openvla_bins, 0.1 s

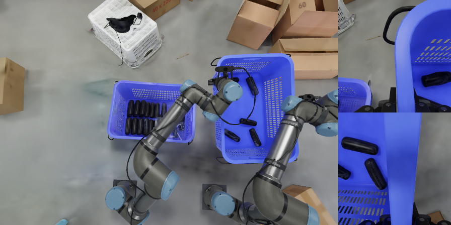R 675 60 1035, -4 38 93, 100 -4 6, 18. L 274 -187 1050, 5 -35 93, 100 -5 -7, 19. Camera 1549, -1 -27 -96

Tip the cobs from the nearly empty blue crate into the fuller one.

122 125 113 134 127 126 0 120 128 105 134 126 125 1
